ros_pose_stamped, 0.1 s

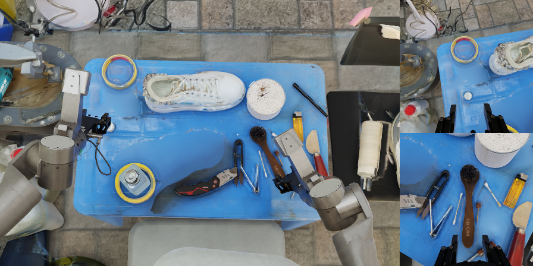R 302 -188 72, 37 20 -91, 47 -88 0, 38. L 415 259 185, 56 -10 -82, -18 -98 0, 44. Camera 104 20 1281, 24 0 -97, 0 -100 0
right_pose: {position: {x: 0.3023, y: -0.1881, z: 0.0724}, orientation: {x: -0.947, y: -0.237, z: -0.211, w: 0.054}}
right_gripper: {position: 0.0379}
left_pose: {position: {x: 0.4148, y: 0.2590, z: 0.1854}, orientation: {x: 0.950, y: -0.084, z: 0.300, w: 0.028}}
left_gripper: {position: 0.0436}

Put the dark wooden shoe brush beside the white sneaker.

right_pose: {position: {x: 0.3032, y: -0.1884, z: 0.0718}, orientation: {x: -0.947, y: -0.237, z: -0.211, w: 0.054}}
right_gripper: {position: 0.0369}
left_pose: {position: {x: 0.4146, y: 0.2590, z: 0.1856}, orientation: {x: 0.950, y: -0.084, z: 0.300, w: 0.028}}
left_gripper: {position: 0.0443}
